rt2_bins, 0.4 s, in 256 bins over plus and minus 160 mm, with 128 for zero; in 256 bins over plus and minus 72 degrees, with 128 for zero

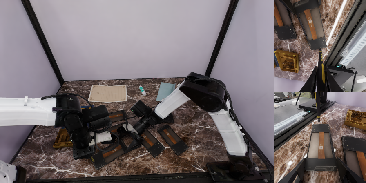R 171 41 13, -41 77 -50, 88 47 0, 73. L 94 171 106, 1 5 -100, -97 -25 -2, 15. Camera -183 1 622, 77 -7 -63, -10 -99 -1

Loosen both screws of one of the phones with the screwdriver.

0 128 128 128 128 128 128 87 125 124 128 127 128 189 255
